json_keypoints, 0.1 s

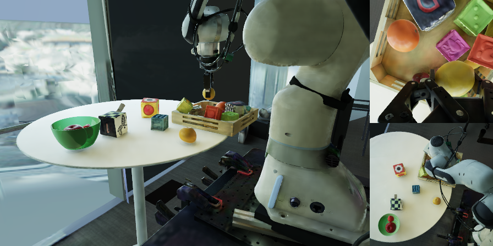R 451 -392 129, 0 -4 -100, -43 90 -4, 56. Camera -82 476 325, 58 -75 -31, -79 -61 0
{"arm": {"points": [451.2, -386.3, 248.9, 467.0, -426.0, 130.5, 434.5, -357.0, 127.6]}}

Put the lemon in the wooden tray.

{"arm": {"points": [472.7, -439.3, 223.6, 479.0, -455.7, 103.5, 464.6, -422.7, 103.6]}}
